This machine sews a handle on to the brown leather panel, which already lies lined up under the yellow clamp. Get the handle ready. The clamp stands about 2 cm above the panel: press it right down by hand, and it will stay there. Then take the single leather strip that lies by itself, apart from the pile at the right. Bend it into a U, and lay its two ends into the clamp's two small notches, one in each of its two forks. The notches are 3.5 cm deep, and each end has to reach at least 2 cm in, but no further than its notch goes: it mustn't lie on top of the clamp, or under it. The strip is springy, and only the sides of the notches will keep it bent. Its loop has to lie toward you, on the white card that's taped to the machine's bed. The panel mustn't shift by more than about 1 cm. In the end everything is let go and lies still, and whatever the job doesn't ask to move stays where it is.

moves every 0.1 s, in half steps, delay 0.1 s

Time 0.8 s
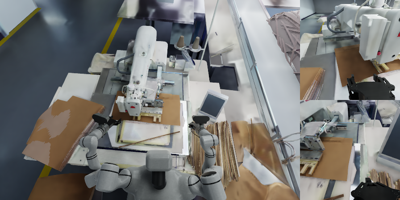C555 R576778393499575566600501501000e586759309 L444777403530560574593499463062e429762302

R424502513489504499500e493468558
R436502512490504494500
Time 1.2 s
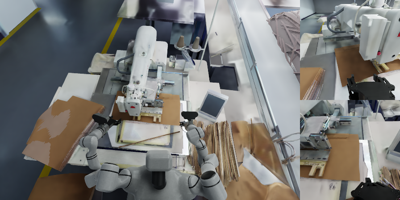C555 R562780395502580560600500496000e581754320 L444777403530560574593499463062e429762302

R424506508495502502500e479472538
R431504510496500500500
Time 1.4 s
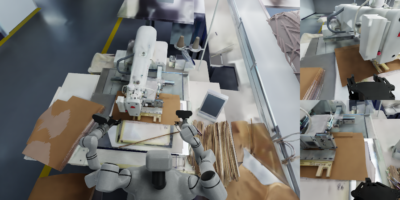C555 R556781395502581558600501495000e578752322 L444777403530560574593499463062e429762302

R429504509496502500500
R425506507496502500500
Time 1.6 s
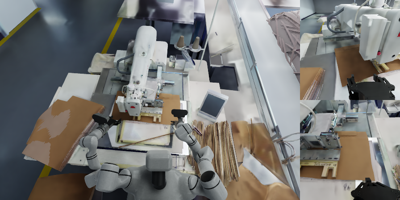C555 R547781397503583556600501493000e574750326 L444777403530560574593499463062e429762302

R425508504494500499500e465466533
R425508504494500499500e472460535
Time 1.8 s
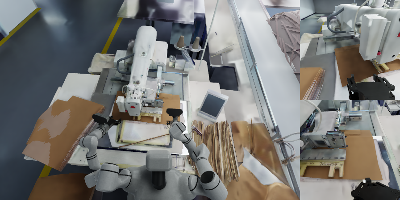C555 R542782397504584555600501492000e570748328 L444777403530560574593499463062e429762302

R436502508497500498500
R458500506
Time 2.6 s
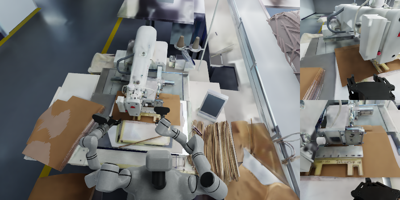C555 R524784398505586551600500491000e562738335 L444777403530560574593499463062e429762302

R482502499e502472517
R484500500e507466520
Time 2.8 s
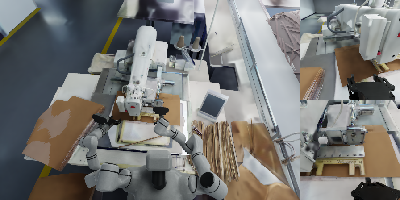C555 R522786397505586550599500490000e561736337 L444777403530560574593499463062e429762302

R490496506498500499500
R488498505
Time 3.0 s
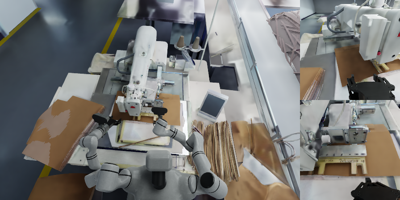C555 R522785398505586550599500490000e562734338 L444777403530560574593499463062e429762302

R487498502
R493498501e503486506
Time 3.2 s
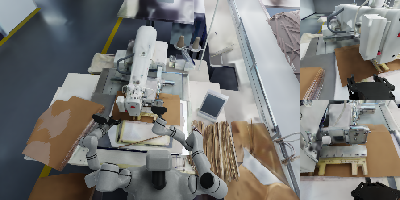C555 R521785398506587550599499490000e561732338 L444777403530560574593499463062e429762302

Re508488507
hold
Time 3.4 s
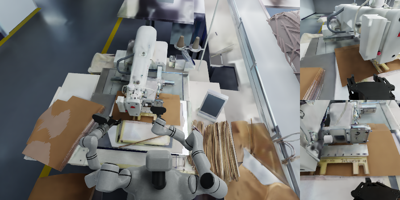C555 R520785398505587549599500490000e561731339 L444777403530560574593499463062e429762302

hold
hold
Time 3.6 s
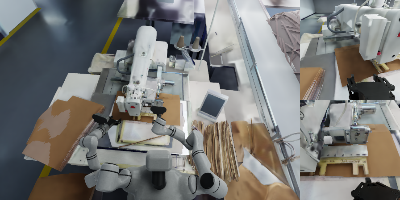C555 R520785398505587550599500490000e561731339 L444777403530560574593499463062e429762302

hold
R500508530
R500514557
R502514567500498500500
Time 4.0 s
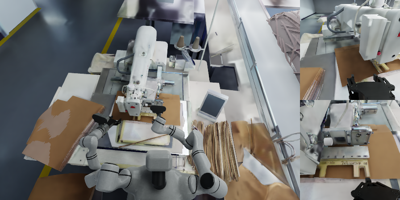C555 R520787404505587549599500490000e560729339 L444777403530560574593499463062e429762302

R500520562
R502524554
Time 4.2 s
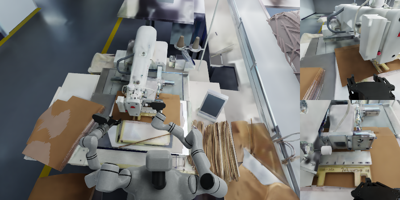C555 R520789411505587550600499491000e558728340 L444777403530560574593499463062e429762302

R501524544
R497518530
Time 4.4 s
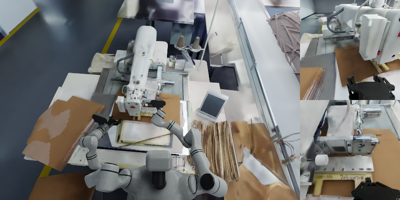C555 R521791415505587550600499491000e557726340 L444777403530560574593499463062e429762302

R495520513
R496524503e502498501
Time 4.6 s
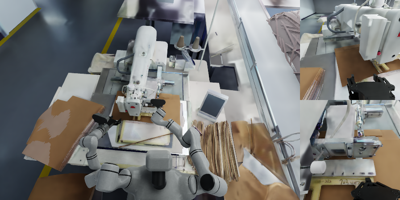C555 R521792417505587550600500491000e555725340 L444777403530560574593499463062e429762302

R499524497e506498501
R501516498
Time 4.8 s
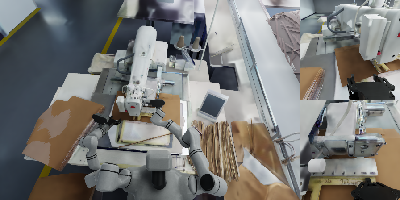C555 R520795417505587550600500491000e555725340 L444777403530560574593499463062e429762302

R503516499
R503518499
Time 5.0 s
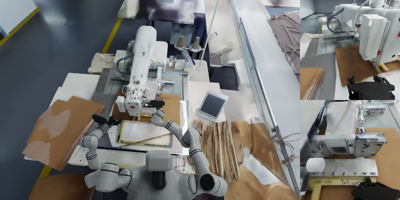C555 R520796418504586550600500491000e555725340 L444777403530560574593499463062e429762302

R504518497
R504518497
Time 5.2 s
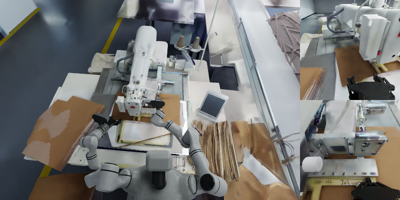C555 R520798418504587550600500491000e555726340 L444777403530560574593499463062e429762302

R502514497
R502510497
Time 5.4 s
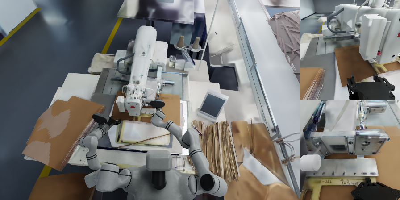C555 R520799418504587550600500491000e555726340 L444777403530560574593499463062e429762302

R503506499
R503504499
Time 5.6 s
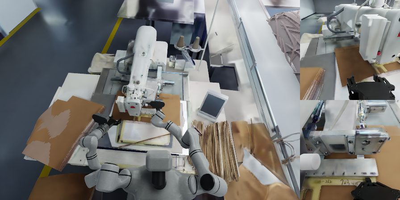C555 R520799418504587550600500491000e555727340 L444777403530560574593499463062e429762302

R501504498
R502504497
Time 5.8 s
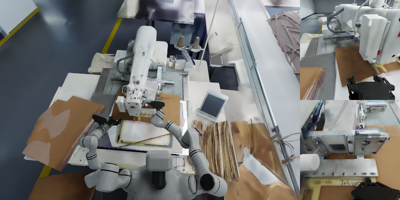C555 R520799418504587550600500491000e555727340 L444777403530560574593499463062e429762302

R502502497
hold
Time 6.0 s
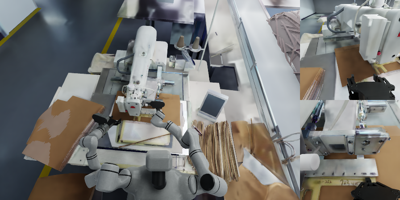C555 R520799418504586550600500491000e555727340 L444777403530560574593499463062e429762302

hold
hold
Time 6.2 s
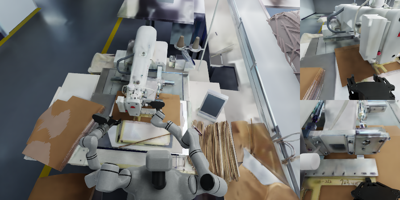C555 R520799418505586550600500491000e555727340 L444777403530560574593499463062e429762302

R501504498 L499502497496490500460
R501506498 L499506493491482500460
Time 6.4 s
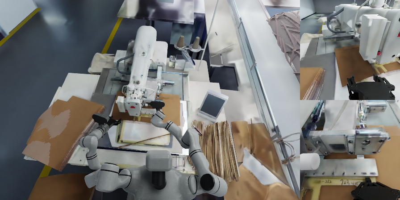C555 R520799418504586550600500491000e555727340 L443778403527561574594498467050e430762302

R501506498 L508506490490476501471
R501506498 L506508490488470500489
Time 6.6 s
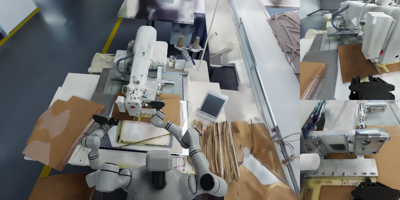C555 R520799418504586550600500491000e555727340 L443778402523563574596497473027e431762303

R504478493 L509506489487468499500e517502523
R506452490 L509506489487468499500e509496530
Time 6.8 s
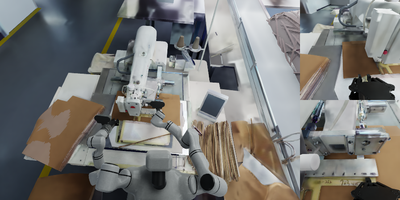C555 R520799416505587549600499491000e556726340 L444780400512568572599494489021e434763306

R515452490501514503521 L504504489487470502500
R520470484500526504521e507480508 L503506490486470501500
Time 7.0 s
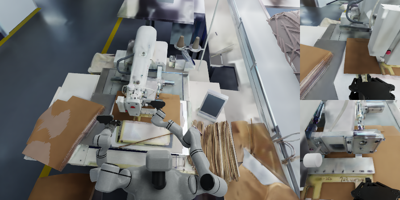C555 R522794415506588548599501486004e557725341 L443781399502572570600495502021e436763309

R522482478498528503516e502480505 L510506490486470501500
R521482479498526503500 L510506490487468499500e506480556
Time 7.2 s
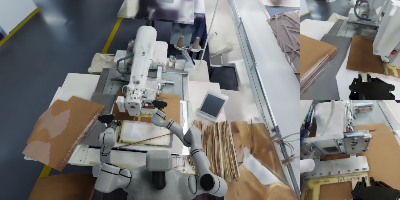C555 R525793412510588546597502475020e557724341 L443782398494575565599496514021e438762315

R521484479496526503500 L510508490487468499500e498474556
R519486478495528504500 L498506492485470503500
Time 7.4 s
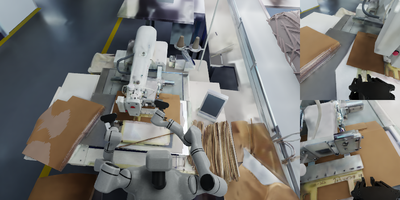C555 R527792409514589543594502465020e557723341 L445783396487579560596495527021e440760320

R517486477497528505500 L502506492486470501500
R518488476498528503500 L508508490486468501500e501462560
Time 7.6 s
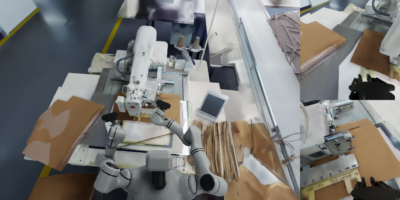C555 R529792406517591539589503455020e557722342 L445784395481582554592496538021e440757326

R518492476498528503500 L503506490488468500500e500462553
R518492476497528505500 L500504491491468500500
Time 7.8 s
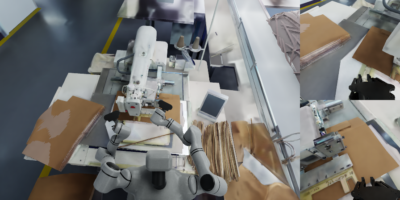C555 R532791403520591536583504445020e556722342 L446786394475585547587498550021e441754331

R518494476495528504500 L504508489494466499500
R520496477496528503500 L510510487496464495500
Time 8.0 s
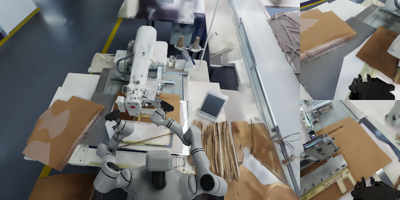C555 R534791400522592531577504436020e556722342 L447787392471586541579497561021e440749335

R518498476498528503500 L499506490495466497500e465436547
R516500475497528505500 L492500493496466500500
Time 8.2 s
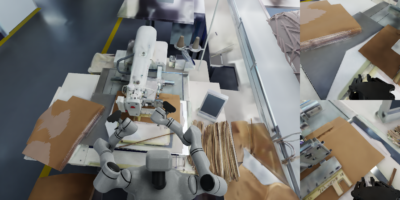C555 R536791397524593528569504428020e556722342 L447788390468588535570497571021e438744339

R519504474495528504500e505494503 L502504492497466498500
R519504474495530504500 L506508490497466498500
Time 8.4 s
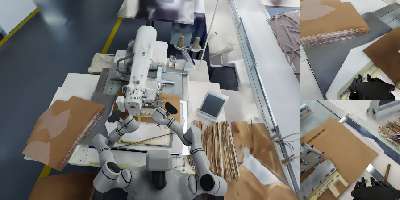C555 R538792393525594523561503421020e557722342 L448789389464589530560497580021e438740342

R518502476495530504500 L507510488496466495500
R518504476497528505500 L509510489496466495500
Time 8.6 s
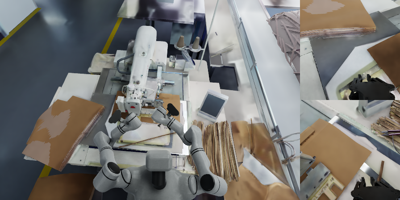C555 R540793390526595518551502414020e557722342 L448790388462590524549498587021e440739344

R512504486499516502500 L506506494497480498500
R510504490499514502500 L508506493497484498500
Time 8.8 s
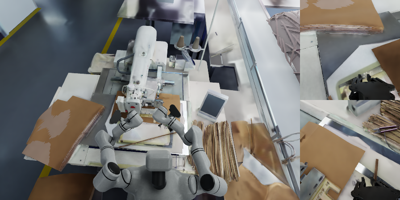C555 R542794388526595515545501411020e558722342 L449791387461590519541498591021e442738346

R510502487498518503500 L508508490497478496500e505482512
R510504485498516503500 L508508490497478496500e502480513
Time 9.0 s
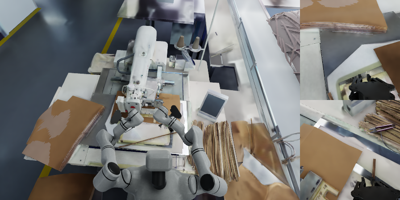C555 R543794386526596512539501408020e559723342 L450792386461591515533499594021e443736347

R506500494499510502500 L500500500498488499500
R505500496499508502500 L503500499498492499500
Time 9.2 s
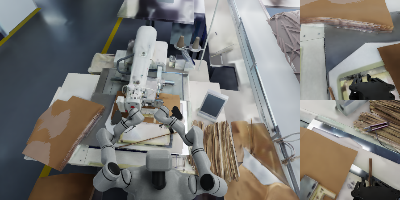C555 R544795384526596510535500406020e559723342 L450792385461591512529499596021e443735347

R505498496501510503500 L504502497499488497500
R506500494501510503500e513492505 L505504496499486497500e498484508
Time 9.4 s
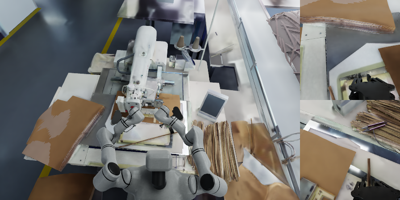C555 R544795383526596508531500405020e560723342 L450793385461592510525499597021e443734348

R506500494500510500500e511490504 L505506496498488499500e495480509
R505498498502510501500 L503502499498488499500
